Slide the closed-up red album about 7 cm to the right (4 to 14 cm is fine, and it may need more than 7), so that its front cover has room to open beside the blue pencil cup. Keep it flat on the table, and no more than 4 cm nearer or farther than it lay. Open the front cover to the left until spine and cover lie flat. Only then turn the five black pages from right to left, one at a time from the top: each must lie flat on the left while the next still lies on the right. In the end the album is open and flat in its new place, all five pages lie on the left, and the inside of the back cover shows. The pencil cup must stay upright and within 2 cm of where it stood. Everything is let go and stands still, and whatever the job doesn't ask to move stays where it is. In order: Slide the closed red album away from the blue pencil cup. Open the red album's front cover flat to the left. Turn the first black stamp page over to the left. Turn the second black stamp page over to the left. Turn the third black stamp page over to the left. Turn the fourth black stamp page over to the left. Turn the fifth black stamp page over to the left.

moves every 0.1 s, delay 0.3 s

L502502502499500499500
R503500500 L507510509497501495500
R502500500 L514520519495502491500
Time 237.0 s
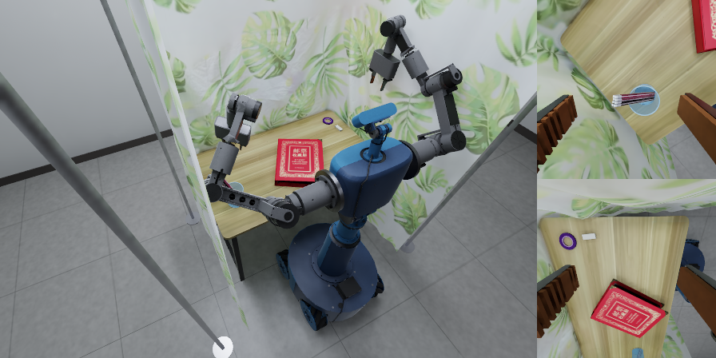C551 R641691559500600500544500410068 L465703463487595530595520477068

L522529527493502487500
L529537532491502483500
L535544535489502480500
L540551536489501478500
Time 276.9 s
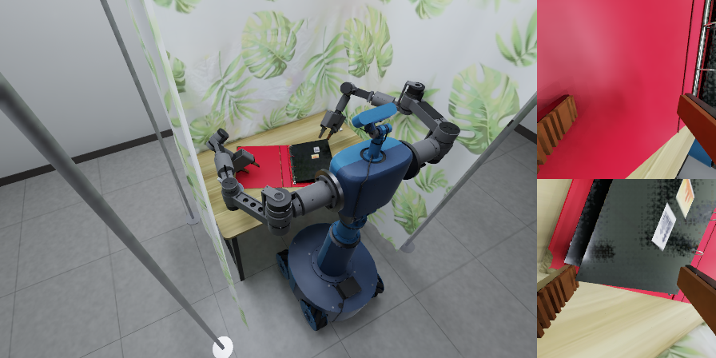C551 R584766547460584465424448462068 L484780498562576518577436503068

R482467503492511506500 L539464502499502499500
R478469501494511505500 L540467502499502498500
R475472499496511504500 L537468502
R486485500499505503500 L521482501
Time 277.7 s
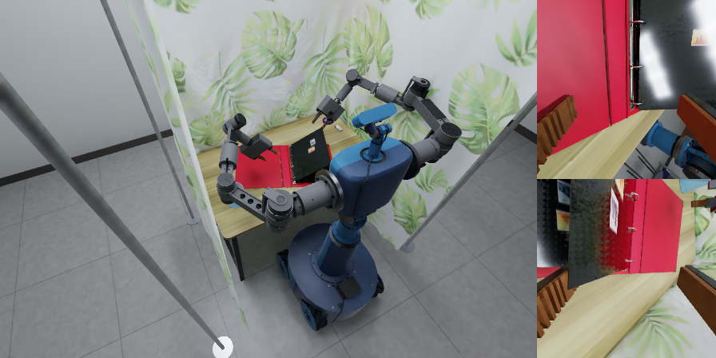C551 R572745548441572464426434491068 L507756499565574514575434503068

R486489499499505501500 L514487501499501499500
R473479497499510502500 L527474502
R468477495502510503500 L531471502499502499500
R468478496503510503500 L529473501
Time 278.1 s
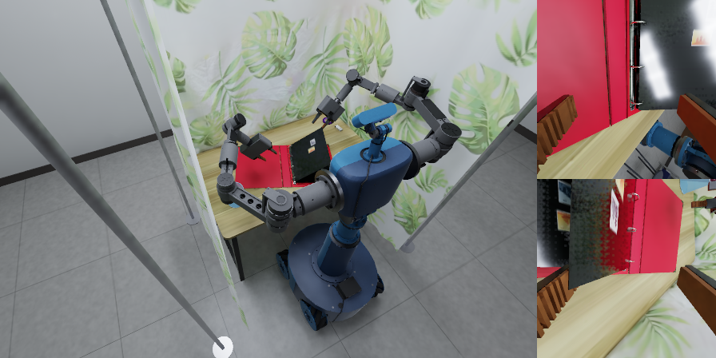C551 R570744548439571465425434495068 L509755499566574513574433504068

R477485497503506502500 L521480501499501499500
R485492498502503501500 L513487500
R487494498501502500500 L510490500
R487494498502502501500 L510490501500501499500
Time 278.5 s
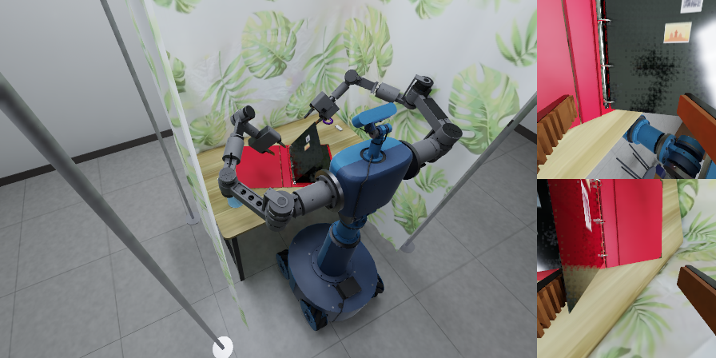C551 R558735546432570476428431503068 L521744500567573511574432503068

R487494498502503501500 L511490501
R487494498502503501500 L511491500
R487494498 L510490500
R491496498501501500500 L507493500
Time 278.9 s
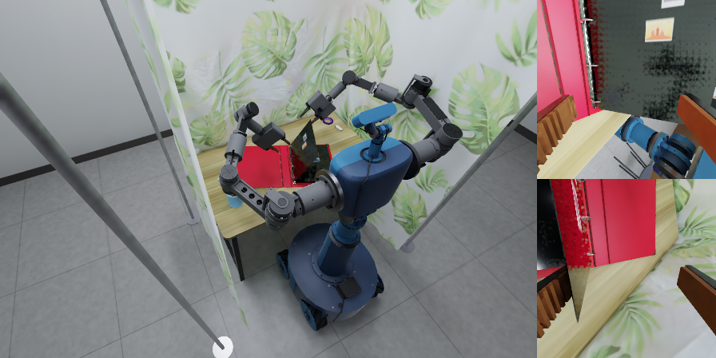C551 R552733545431569480429430504068 L525740500568573510573432503068

R491497498501501500500 L507494501
R488497499502502501500 L508492501499501499500
R486497499502502501500 L509491500
R486497498503501501500 L510491500
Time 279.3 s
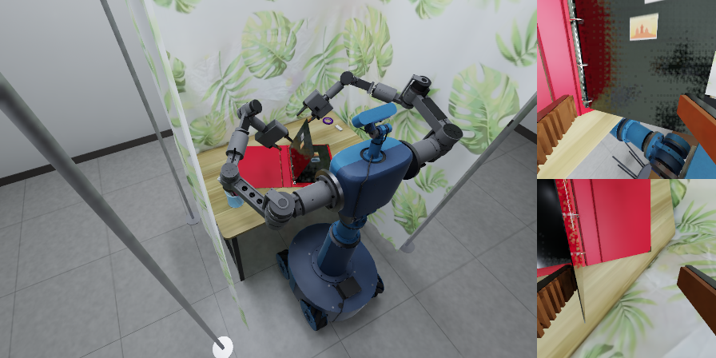C551 R548731545430569483429430505068 L528737500568573510573432503068

R486497498503501501500 L510491501
R486497499502502501500 L509491500
R486497499502502501500 L509491500
R491498499 L506494500
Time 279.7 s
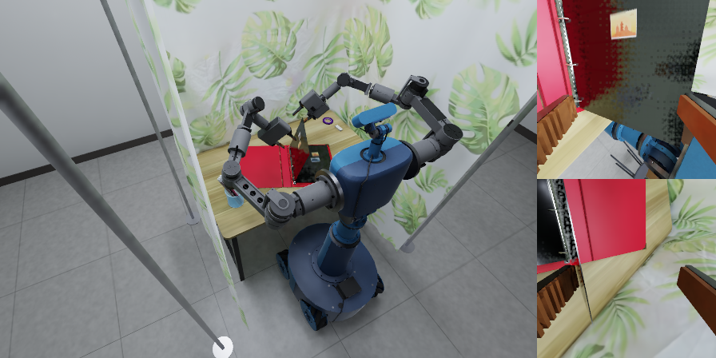C551 R542730544429569487430428504068 L532733500569572509572431503068

R491499498502500501500 L503498500
R487499499503501501500
R485499499504501501500
R486500498504500501500
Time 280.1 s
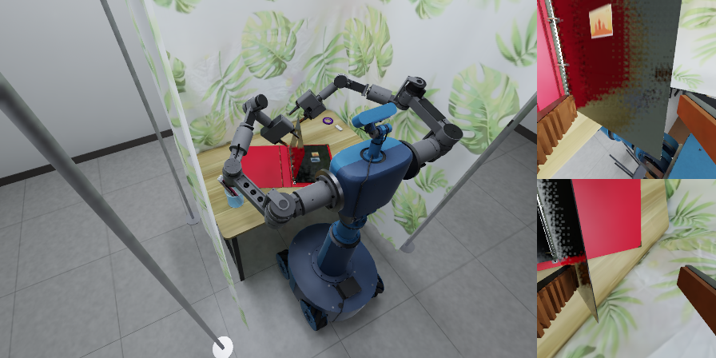C551 R537729544427568490431427503068 L534731500569572509572431503068

R486500498503500501500
R486500498503500501500
R486500498504500501500
R490500499
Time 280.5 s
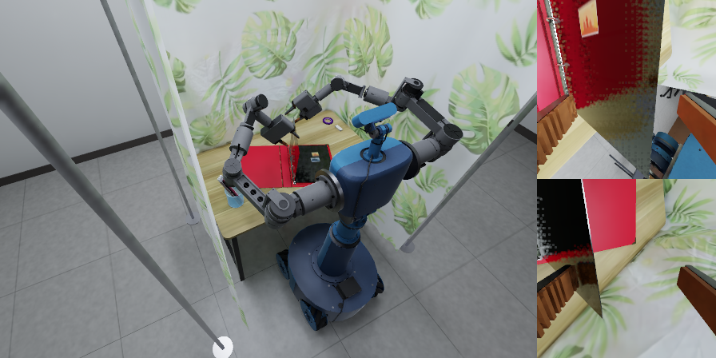C551 R531728544426567495433426500068 L534731500569572509572431503068

R499497499 L494502500
R506494500500500499500 L488503500
R508493501 L487504499
R507492500500500498500 L487505499
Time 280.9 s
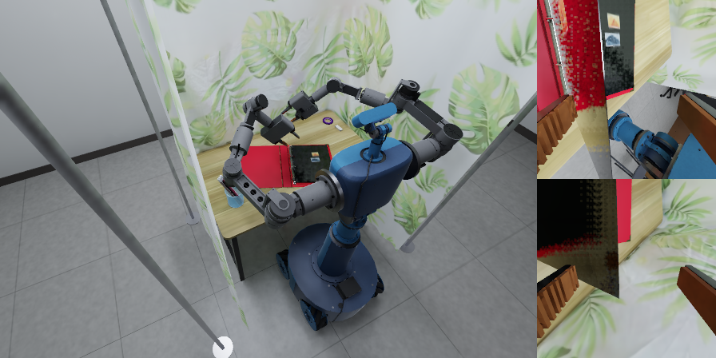C551 R528728543426567497433426497068 L534731500569572509572431503068

R507492501 L486505500
R506493500 L488504500
R508502502501499498500 L490504500
R509509503502497497500 L490505500
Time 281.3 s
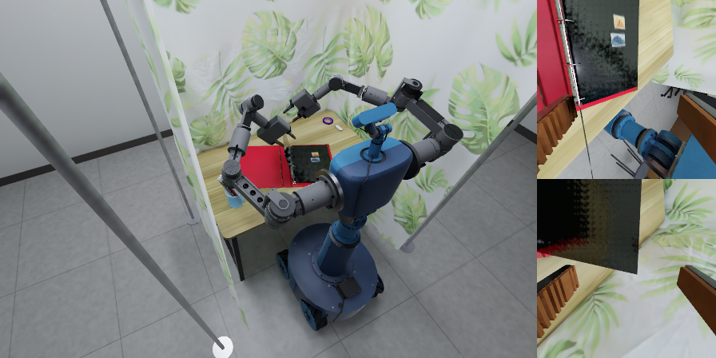C551 R531725543427569497431427497068 L529732500569572509572431503068

R509511502502496497500 L489505499
R509511503502497497500 L489505499
R509511503502497497500 L490506500
R509511502502497497500 L490506500
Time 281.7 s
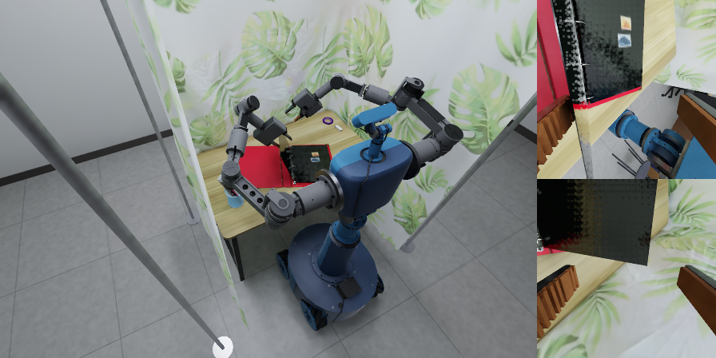C551 R534727544430571496429430493068 L524734500569572509572431503068

R509511502502497497500 L490505500
R505506502501498498500 L494503500
R506506502501497498500 L494504499
R508509501502496498500 L492506499
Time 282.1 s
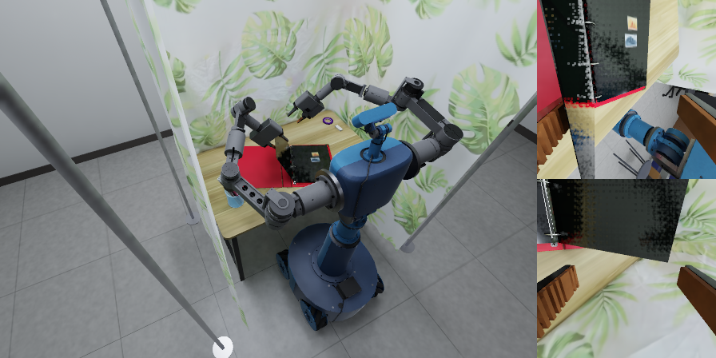C551 R538731545433574496427433488068 L520736500569572509572431503068

R509511502502497498500 L491507500
R510511503502497497500 L491507500
R510510502502496497500 L490507499
R510510502501496498500 L490507499
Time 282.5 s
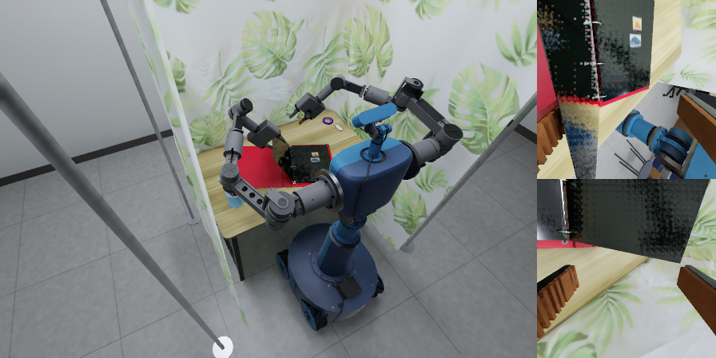C551 R541735546435576494426435483068 L517738500569572509572431503068

R510511502501496498500 L491507500
R506507501501498498500 L495505500
R506506501501498498500 L495505500
R509509501501497498500 L493507500
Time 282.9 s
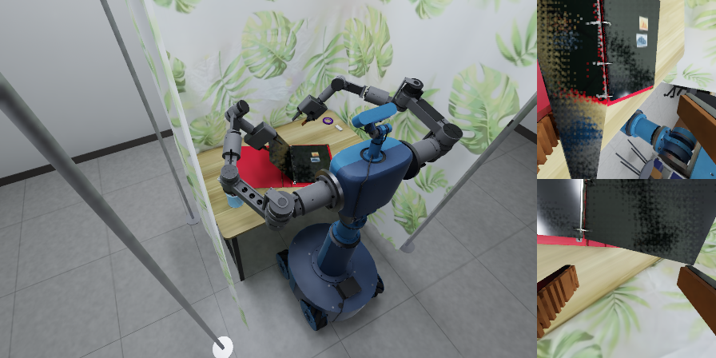C551 R545739547439579492424439477068 L513741500569572509572431503068

R510510501501496497500 L492509499
R510510502502496497500 L492509499500499499500
R510510501502496498500 L492508500
R511510502501496498500 L492508500
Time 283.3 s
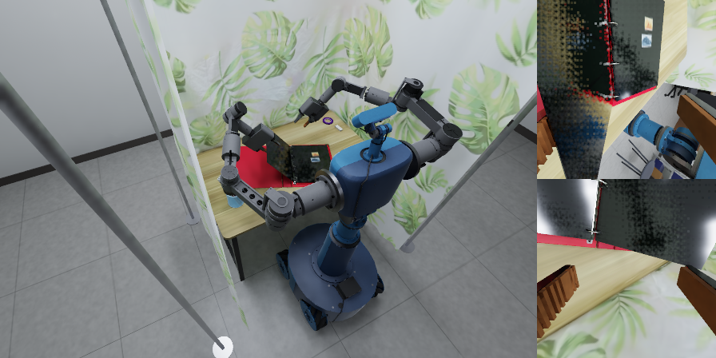C551 R549743548442581491423442472068 L511744500569572509572431503068

R510510501501496497500 L492509499
R506506500501498498500 L495506499
R506506500501498498500 L495506500501500501500
R510509501501496498500 L494508500
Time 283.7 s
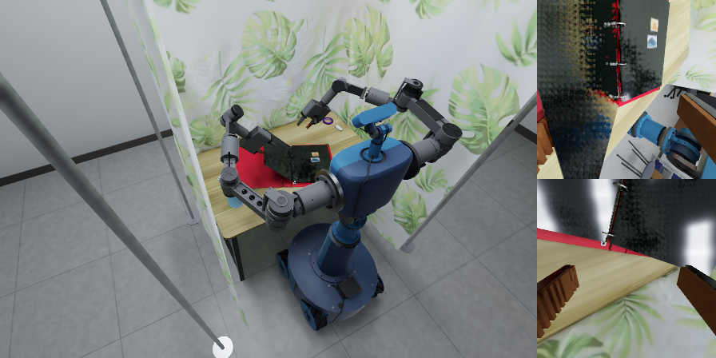C551 R553747548445583490423445466068 L507747499569571510572430503068

R511510501501496498500 L494509500
R511510501501496498500 L494510500500499501500
R511510501501496497500 L493510499
R511510501500496497500 L493509499
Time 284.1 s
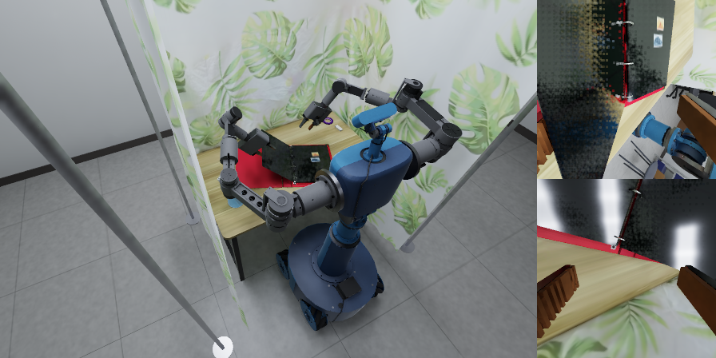C551 R556750548448585489423448462068 L505750499569572510572431502068

R511509501501496498500 L494509500
R506506500 L496506500500500501500
R507506501500497498500 L497507500
R510508500500496498500 L495509499
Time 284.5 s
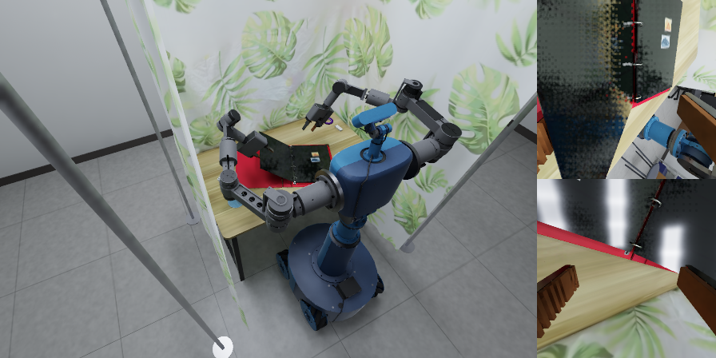C551 R561754548452587487424451457068 L502754499568572511573431503068

R511508499500496498500 L494511499
R511509500501496498500 L495511500500499501500
R511509500501496498500 L495510500
R512509500501495497500 L495510499
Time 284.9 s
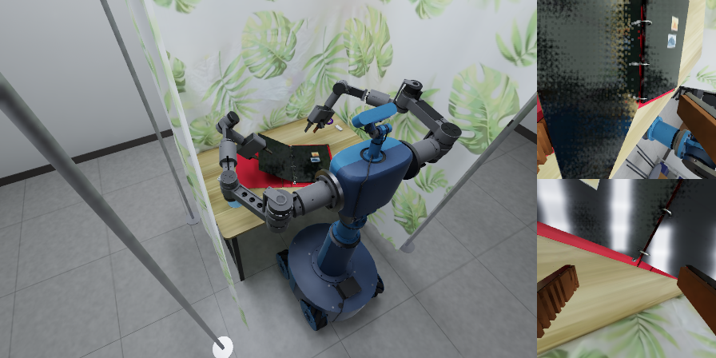C551 R565758548456588485425454452068 L500758499567573511573432503068

R511509500500495497500 L495511500
R506505500 L497507500
R507505500500498499500 L498507499501500501500
R511507499500496499500 L497510500
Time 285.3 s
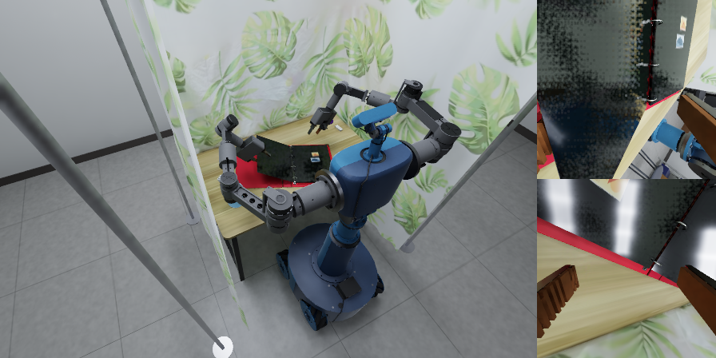C551 R569761549460590483427457447068 L498762499567574512574433504068

R513508499500495498500 L495511500
R512507499500495498500 L496511499
R512507499500496498500 L497512499
R512508500500496498500 L497512500500499500500
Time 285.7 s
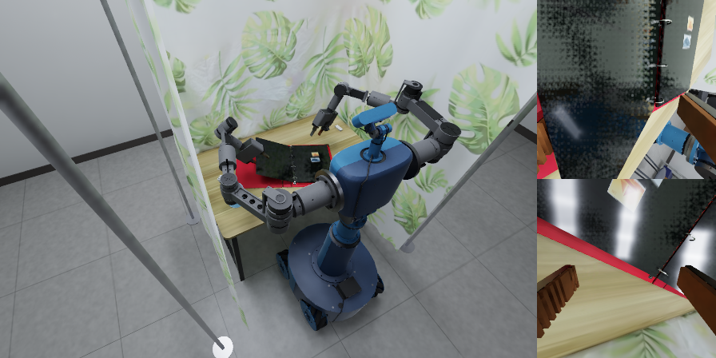C551 R573763548462591481429458443068 L497766499566574512574433503068

R511507500500496498500 L497510500
R511506499500496498500 L497510500
R512506499500495498500 L497512500501499500500
R513506499500495498500 L498513500
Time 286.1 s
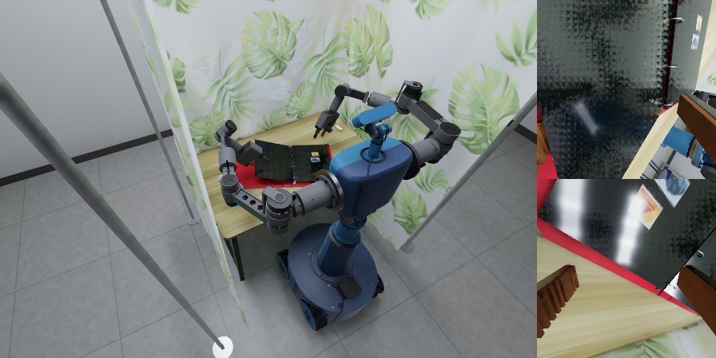C551 R578767548467592478432461438068 L496771499566574513574433503068

R513506498500495498500 L498513499
R513507499500495498500 L498512499
R513507499500495498500 L498512500501499500500
R510505499500496498500 L499510500
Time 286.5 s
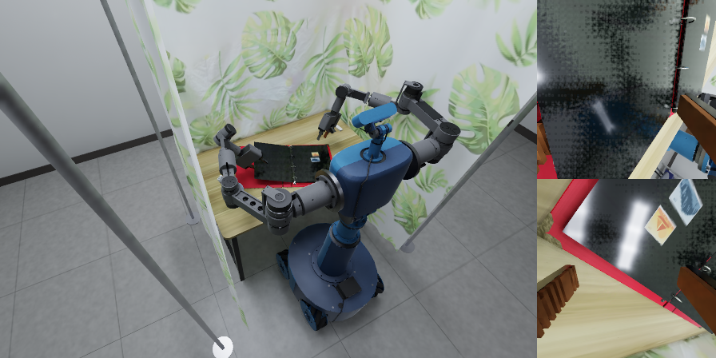C551 R584769547471593476436463433068 L495776499566574514574433503068

R506507500499499499500 L495505499
R504510500 L492501499
R503511499 L491500499
R503510500499501500500 L492500500
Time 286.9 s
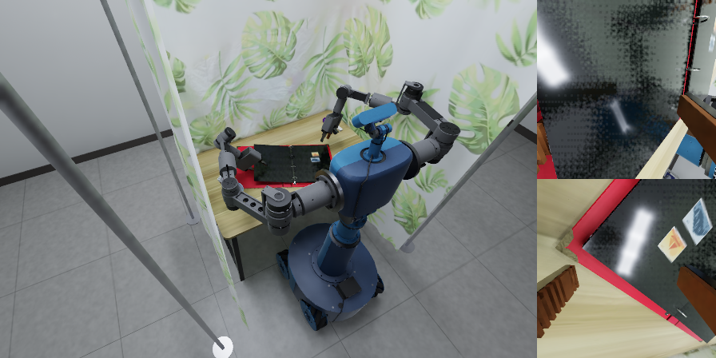C551 R587772547474593474438464430068 L494779499566574516574433503068

R503509500 L494500500501499500500
R502508500 L495500500
R502507500500501500500 L494500500
R502506500 L494500500
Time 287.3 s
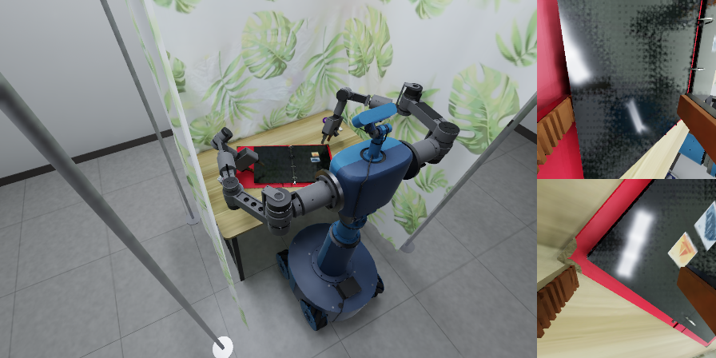C551 R589776547474593473437463432068 L491779499566574516574433503068

R502505500 L495500499
R501505500499501500500 L496500499
R501503500 L498500500
R500502499 L498501500
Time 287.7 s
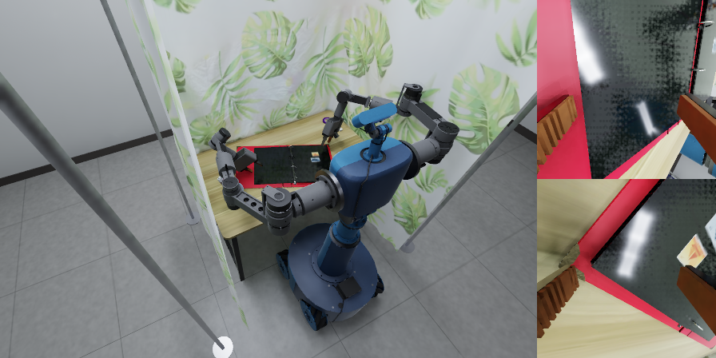C551 R589778547474593474437463432068 L488779498565574517574433504068

R499502499 L497502500501500501500
L497502500
R499501499 L496501500
L497502499
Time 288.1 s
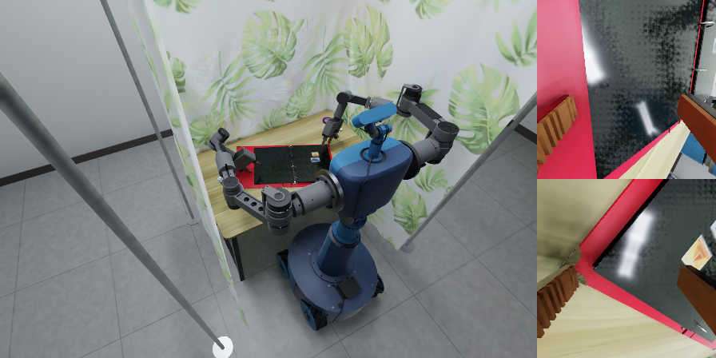C551 R589780547474593473436462433068 L488779499565574517575433503068

R499501499 L498502500500499501500
L498501500
R500501499 L497501499
R500501499 L497502499
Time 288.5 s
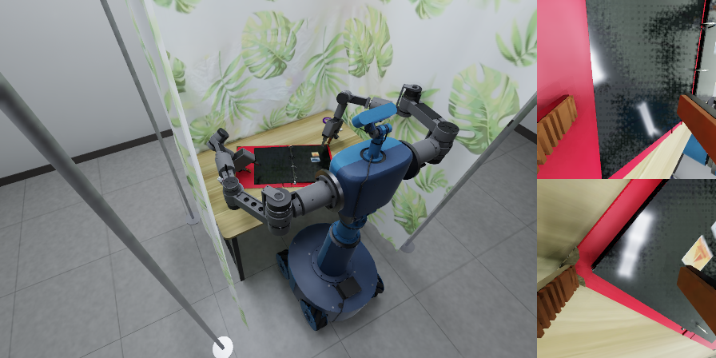C551 R589780546474593473436462433068 L486780499565574518575434503068

R499501499 L497502500
L498501500500500501500
R499501499 L498501500
L497502500
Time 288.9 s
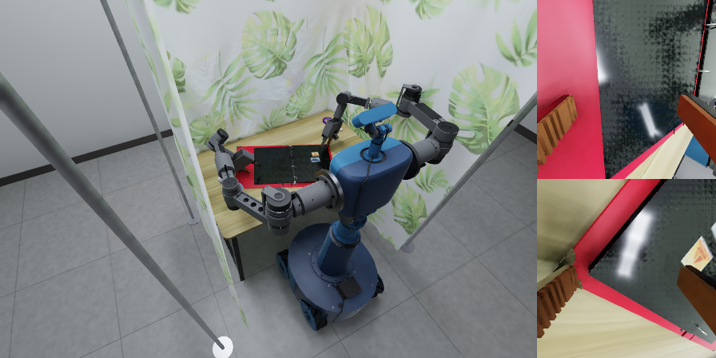C551 R589780546474593473436462433068 L485780499564574518575434504068

R500501500 L497502500
R500501500 L497502499501500501500
R499501499 L498502499
L498501500
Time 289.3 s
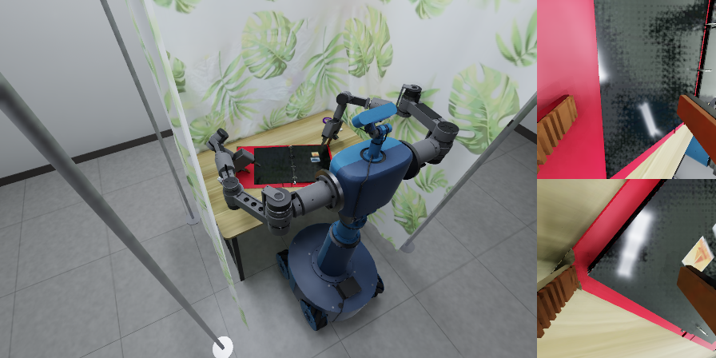C551 R589781546474593473436462433068 L485780499564575518575434503068

L498501500
L498502500
L498502500
L499501499
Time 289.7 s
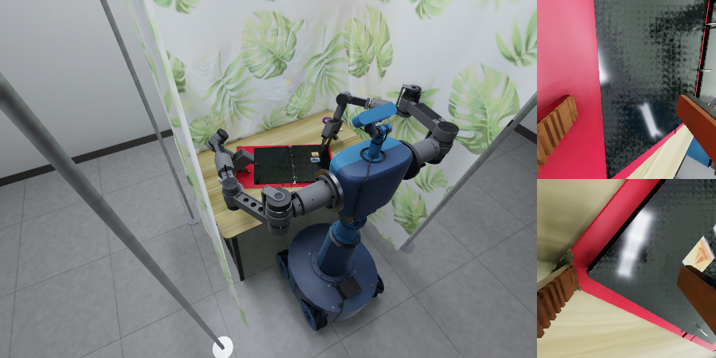C551 R589781546474593473436462433068 L485780499564575518576435503067

hold
L498501500
L498502500
L499502500
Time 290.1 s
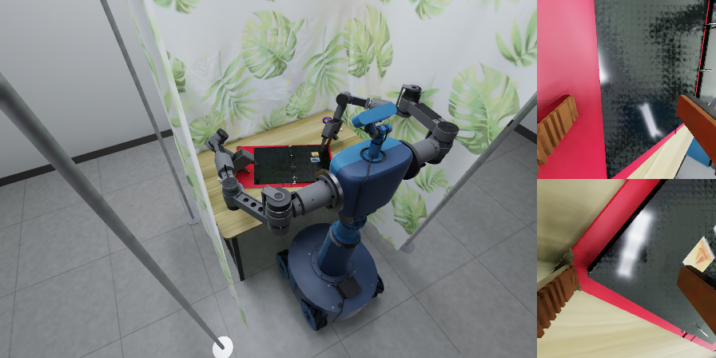C551 R589781546474593473436462433068 L485780499564575519576435503067

hold
hold
R501500498501494500500 L498501499
R501500495501489499500 L498501499
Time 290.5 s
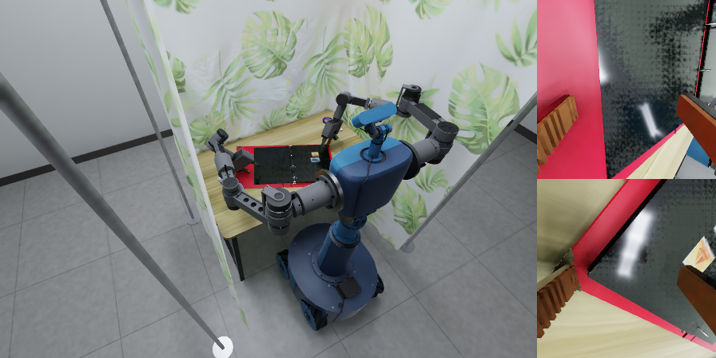C551 R589781546474593473436462433068 L485780499564575518576435503067

R499500494501494499500
R497500495
R497499498499503501500
R495499498498507502500
R496494500496510502500
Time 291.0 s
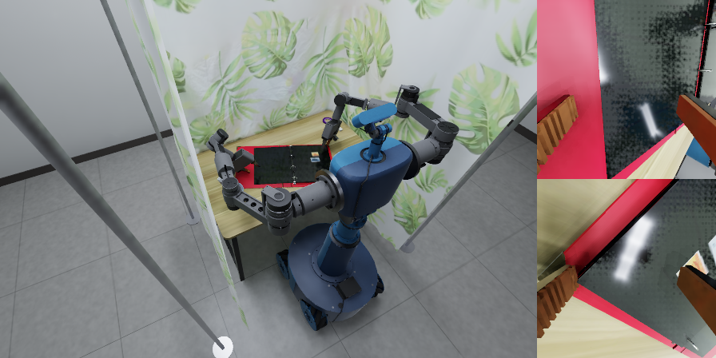C551 R588781543477593472441464428068 L485780499564575518576435503067

R497488503494511502500
R497488503494509501500
R497488502495507501500
R497487501495507501500
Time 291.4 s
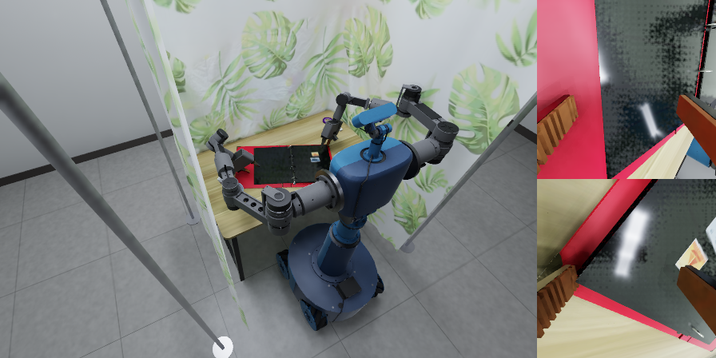C551 R587779544471591470433459438068 L485780499564575519576435503067

R497486502494507502500
R497487502495506502500
R497487502496506501500
R497486502496505501500
